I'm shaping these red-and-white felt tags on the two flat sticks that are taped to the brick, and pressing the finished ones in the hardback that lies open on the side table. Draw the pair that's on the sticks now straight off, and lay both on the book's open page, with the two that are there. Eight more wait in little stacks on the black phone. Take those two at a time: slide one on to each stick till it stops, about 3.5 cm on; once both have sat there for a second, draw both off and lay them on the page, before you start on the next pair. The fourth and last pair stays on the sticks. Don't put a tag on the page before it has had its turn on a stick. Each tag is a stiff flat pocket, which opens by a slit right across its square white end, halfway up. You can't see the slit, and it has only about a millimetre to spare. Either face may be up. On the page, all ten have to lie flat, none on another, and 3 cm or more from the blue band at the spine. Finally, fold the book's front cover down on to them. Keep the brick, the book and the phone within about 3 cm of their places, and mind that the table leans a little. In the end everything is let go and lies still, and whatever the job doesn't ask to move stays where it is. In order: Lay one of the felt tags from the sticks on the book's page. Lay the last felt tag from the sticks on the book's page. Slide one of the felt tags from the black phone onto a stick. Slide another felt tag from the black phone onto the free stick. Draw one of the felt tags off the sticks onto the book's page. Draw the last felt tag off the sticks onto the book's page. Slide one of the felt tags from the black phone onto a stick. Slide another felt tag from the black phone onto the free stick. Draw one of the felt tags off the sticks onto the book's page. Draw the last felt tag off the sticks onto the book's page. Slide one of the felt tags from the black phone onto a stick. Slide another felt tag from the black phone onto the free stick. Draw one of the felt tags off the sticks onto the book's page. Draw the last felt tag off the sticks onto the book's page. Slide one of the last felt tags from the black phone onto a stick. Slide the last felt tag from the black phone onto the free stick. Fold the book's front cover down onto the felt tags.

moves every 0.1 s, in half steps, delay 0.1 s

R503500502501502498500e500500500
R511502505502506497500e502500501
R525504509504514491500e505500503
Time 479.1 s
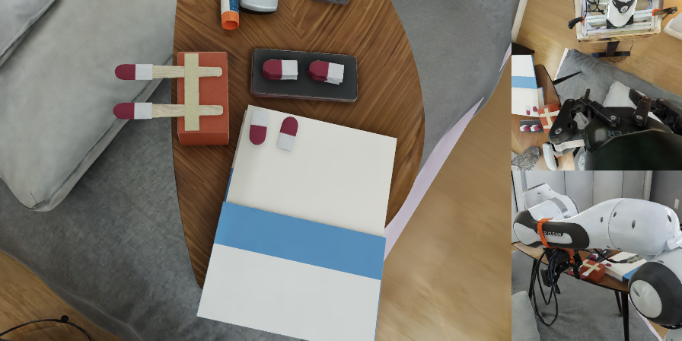C574 R414623288507597476402511517088e377548190

R542508516505524484500e507500507
R560512522510534478500e512500510
R572514528511540472500e515502514
R582516532515546467500e516502515
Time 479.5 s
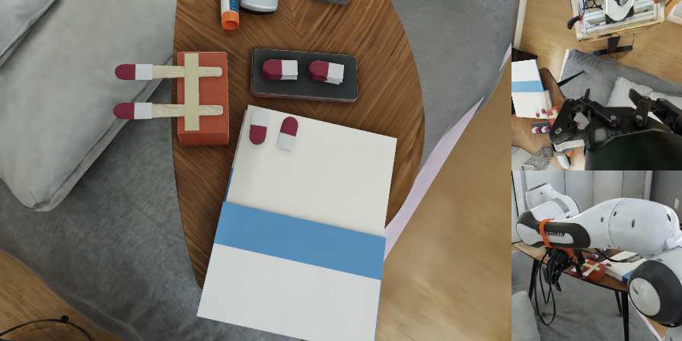C574 R419624290510597478406516529088e378548191

R590516535517552463500e517502518
R595516538521556461500e517502518
R599516539525558459500e517502521
R601514540527560458500e516502520
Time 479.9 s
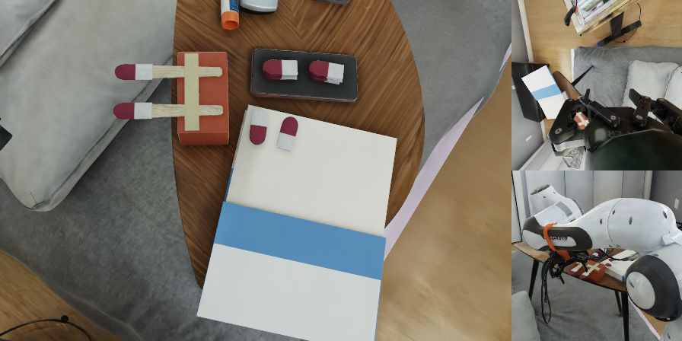C574 R432626295521596482420528553088e381549193

R601512540530560458500e515504522
R598510540533560460500e515504522
R595508541536558459500e514504523
R590504542538554460500e512504522
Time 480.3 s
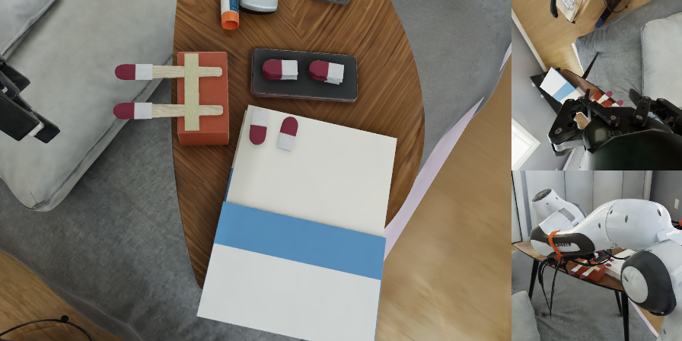C574 R447628301536592488447531579088e383549196

R584502540539550463500e509504523
R575500539539546466500e507504522
R570498536537542469500e506504520
R562496533536538474500e505504518
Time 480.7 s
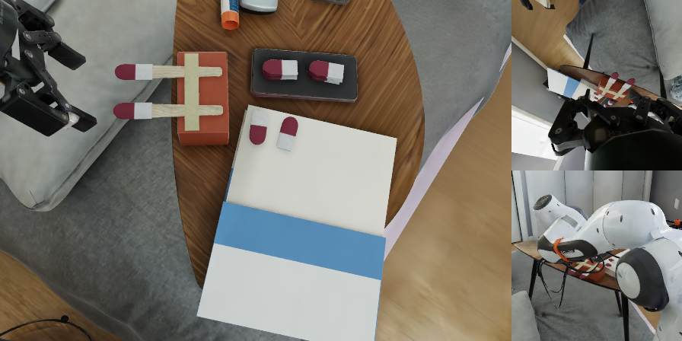C574 R461628307551586495477520595088e384550200

R553494532535532475500e503504517
R545494530531526478500e503502514
R535494523526522481500e502502511
R527496518520516487500e502502508
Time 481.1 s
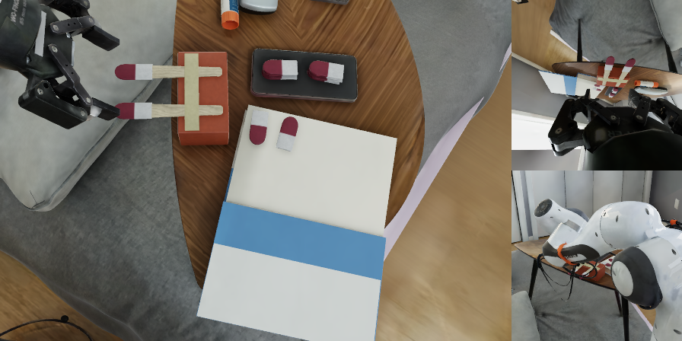C574 R467627311559581499492507599088e385550202

R518496512514510490500e501502506
R512496508510506492500e501500503
R508498505506502494500
R504498505
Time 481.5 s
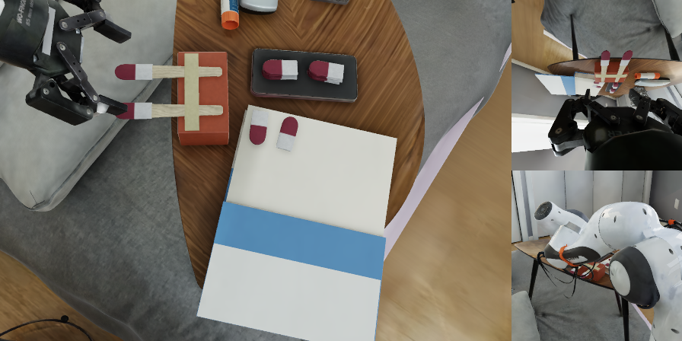C574 R470627312562579501498501600088e385550203

R505500503
R505500503
R504500501
hold
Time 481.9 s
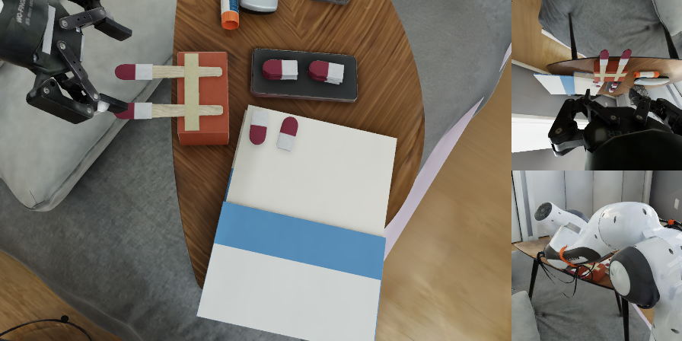C574 R470627313562578502498500600088e385550203

hold
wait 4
R500478500
R500458500
R505486496500500500460
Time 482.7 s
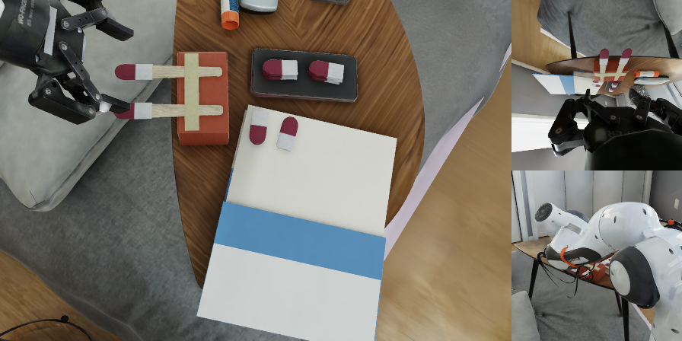C574 R470627313563578502498499600088e385550203

R509520494499498502460
R509540489497498501460
R508558491497496501468
R509560494497498501478
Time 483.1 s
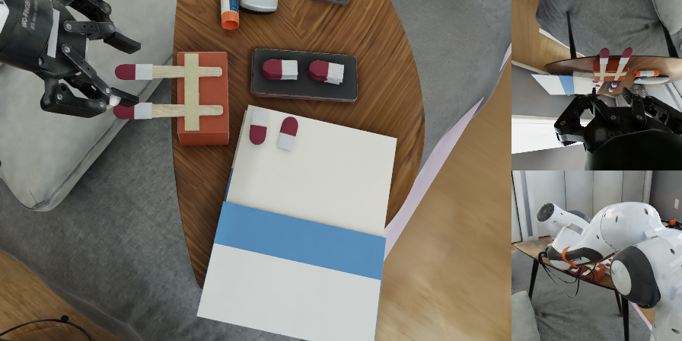C574 R471628312563578503497498600058e385550202

R508556495498498499488
R508548498
R508538498
R508528498
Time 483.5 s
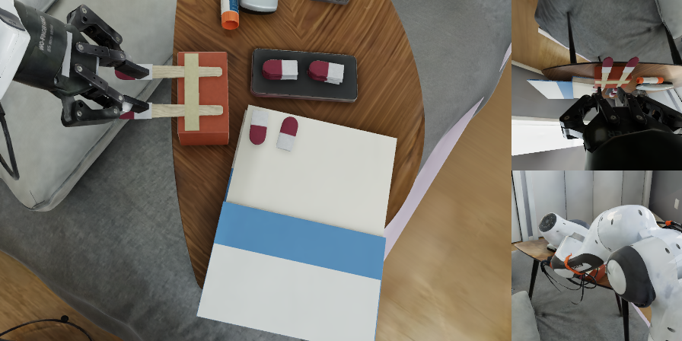C574 R471636311563578503495499600041e385551204

R510520499
R511518498
R511518498
R511520498
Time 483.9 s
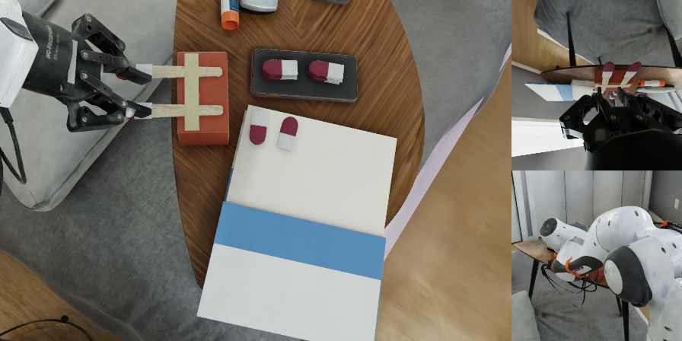C574 R472640311563578503495499600041e385551206

R511522498
R510516499
R508510498
R508504498
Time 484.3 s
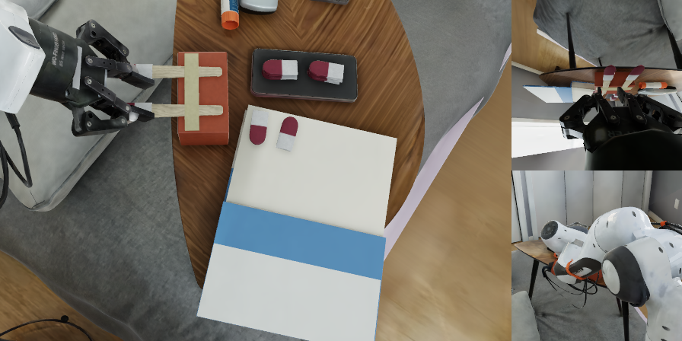C574 R472642311563578503495499600041e385551207

R507502500
R507500500
R507500500
R507500500
R504500501
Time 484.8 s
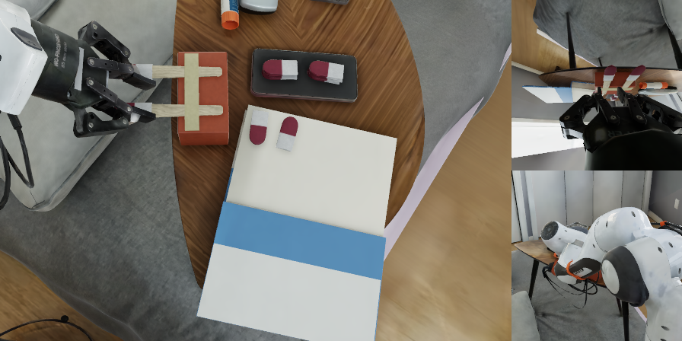C574 R472643311563578503496499600041e385551207

hold
hold
hold
hold
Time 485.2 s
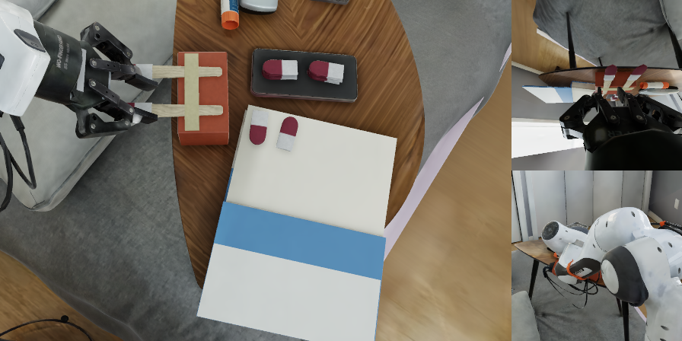C574 R473643311563578503496499600041e385551207

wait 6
R497506501
R493514500
R489520498
R489520498
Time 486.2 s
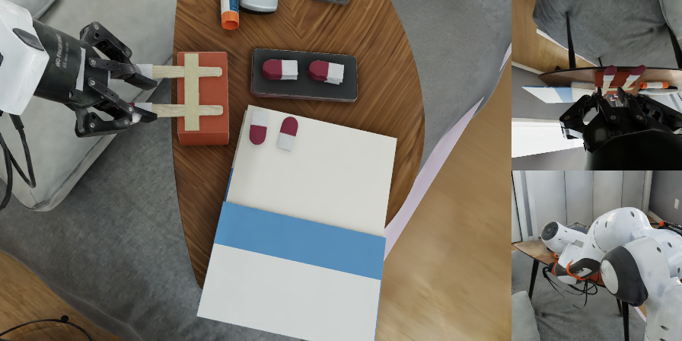C574 R473643311563577503496499600041e385551208

R488522497
R487524494
R486524493
R487524494
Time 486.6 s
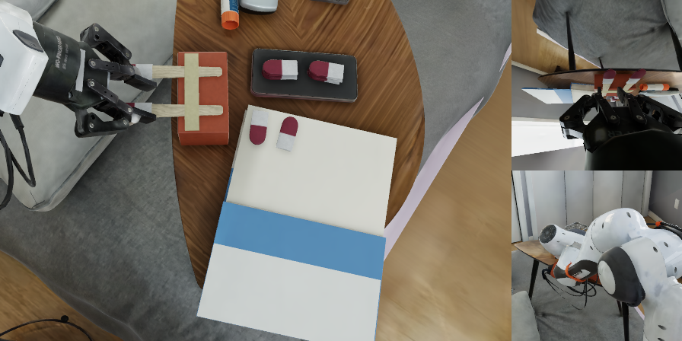C574 R472645312564577502496500600041e385552209

R487522494
R489518495
R490514493
R492512495
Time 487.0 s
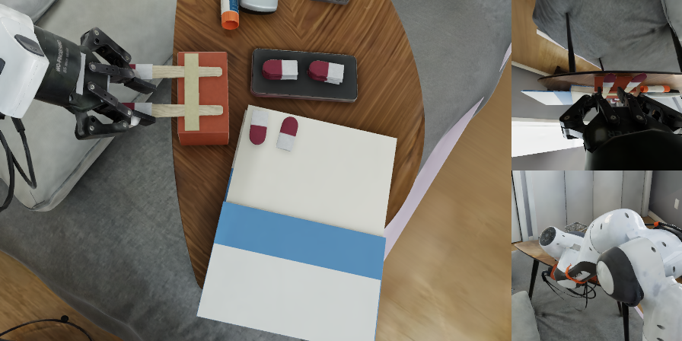C574 R472647312564577502496500600041e384552210

R492510495
R492510495
R492510495
R493508493
R494504494
R496500495
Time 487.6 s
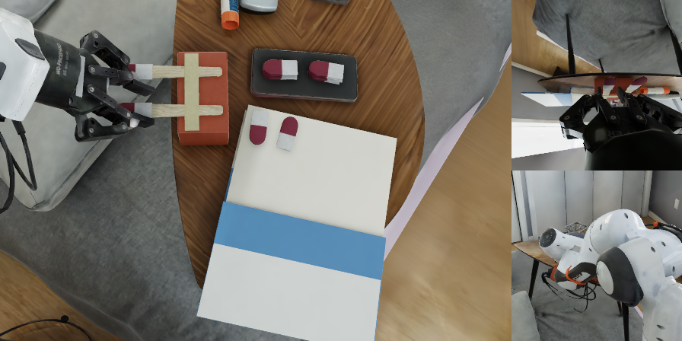C574 R471648311563577503496500600041e384552210

R498496496
R498496496
R498496496
R498496496
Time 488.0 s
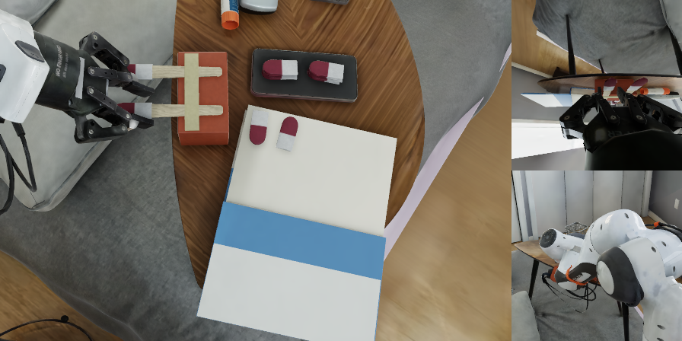C574 R471649311563577503496500600041e384552209

hold
hold
hold
hold
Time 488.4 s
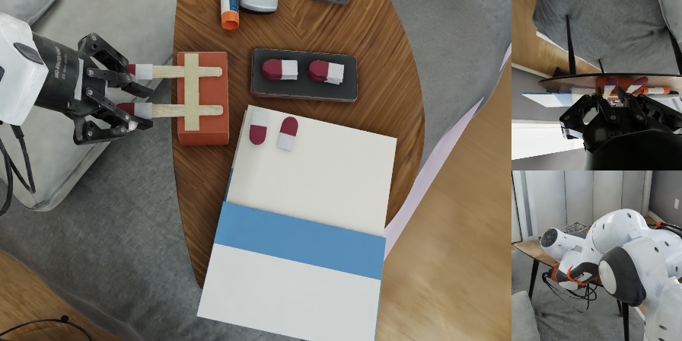C574 R470648311563578503496499600041e385552208

hold
hold
hold
hold
R502500501500498500460
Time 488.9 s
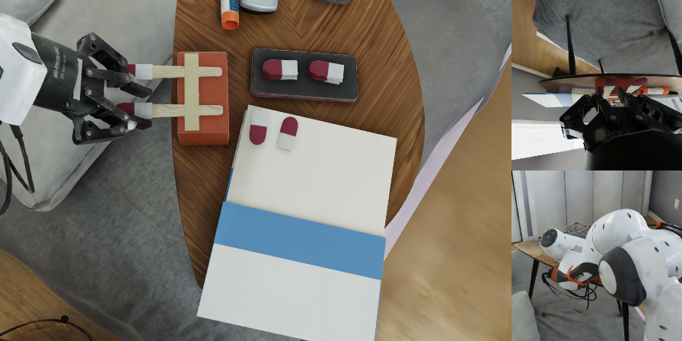C574 R470648311563578504496499600041e385552208

R502500501500498500460
R502500501500498500462
R502500501500498500472
R502500501500498500475
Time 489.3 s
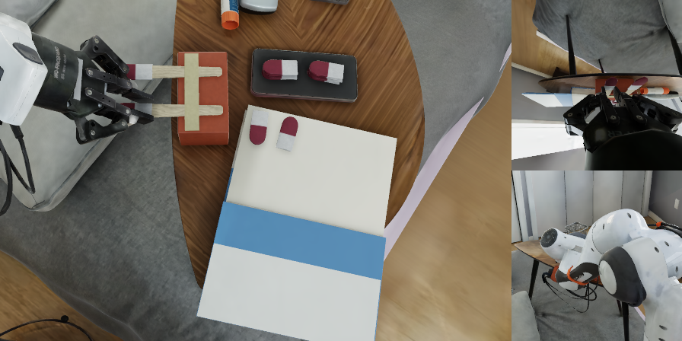C574 R470648311563578503496499600025e385552208

R502502501500498500475
R500502500500500500475
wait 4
R488500500
R477500499
R468498498
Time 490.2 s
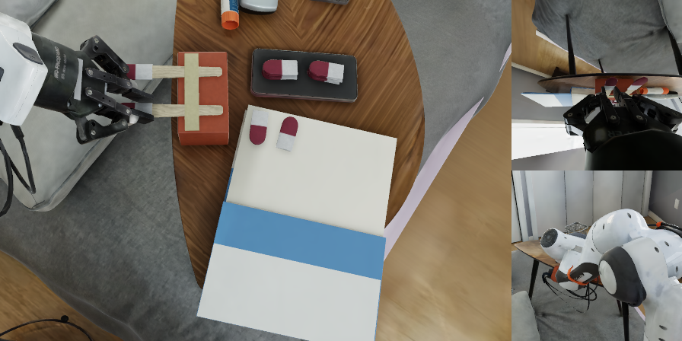C574 R470648311563577504495499600025e385552208

R456498498
R451498494
R448498492
R443496492
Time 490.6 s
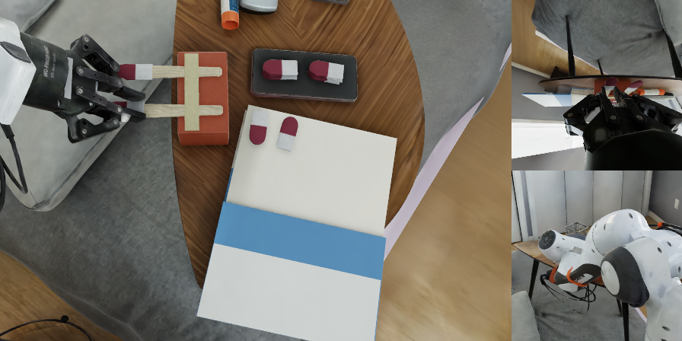C574 R467648311563577505493499600025e384551207

R443496492
R451480492
R459466493
R500446488
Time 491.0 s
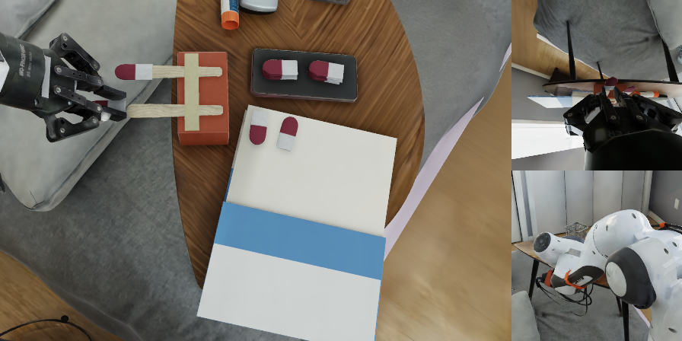C574 R461647311563578505493499600025e384551204

R538432486
R572440485
R593450486
R600466489
